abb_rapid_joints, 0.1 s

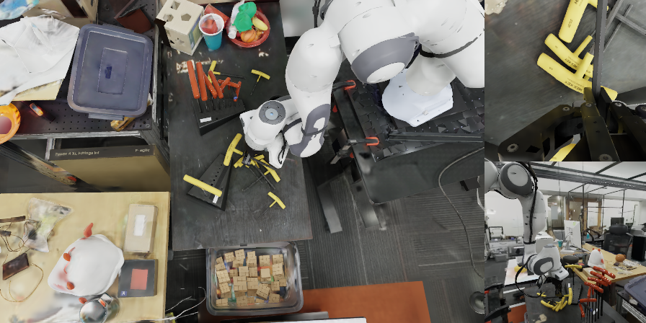R joints 1 50 -3 -129 -8 190 45, 520 -3 73, 18 0 -98, 62 77 12, 8. Camera 646 347 1272, -8 -27 -96, -96 28 0
MoveAbsJ [0.6,49.7,-2.8,-128.9,-8.2,190.1,45.0], vmax, fine, tool0;
g_MoveTo 8.4;

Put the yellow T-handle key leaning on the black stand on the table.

MoveAbsJ [-4.9,46.8,-2.3,-133.9,-11.3,190.3,42.0], vmax, fine, tool0;
g_MoveTo 0.2;
